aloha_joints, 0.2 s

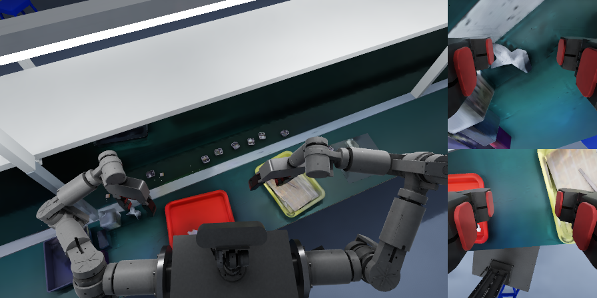R joints 33 66 0 -104 -66 -82 -107, 387 -173 194, 17 20 -96, 17 -97 -17, 106. L joints -144 -49 147 -115 -71 110 -47, 359 427 31, -6 2 -100, -33 -95 0, 106. Camera -115 13 1293, 53 -1 -85, -5 -100 -2
[-2.511, -0.857, 2.567, -2.001, -1.234, 1.916, -0.827, 1.00, 0.575, 1.157, 0.000, -1.821, -1.147, -1.424, -1.871, 1.00]

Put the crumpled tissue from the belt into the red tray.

[-2.504, -0.895, 2.561, -2.008, -1.228, 1.950, -0.830, 1.00, 0.575, 1.157, 0.000, -1.821, -1.147, -1.424, -1.871, 1.00]
